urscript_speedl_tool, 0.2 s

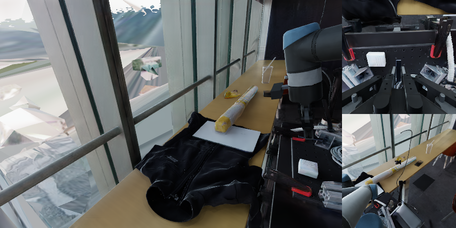R 396 300 441, 21 97 -15, 57 0 82, 10. Camera 510, -4 42 91, 100 9 0

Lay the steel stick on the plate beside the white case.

speedl(in_tool([0.005, 0.000, 0.023, 0.00, 0.01, 0.01]), a=5)
rq_move(254)
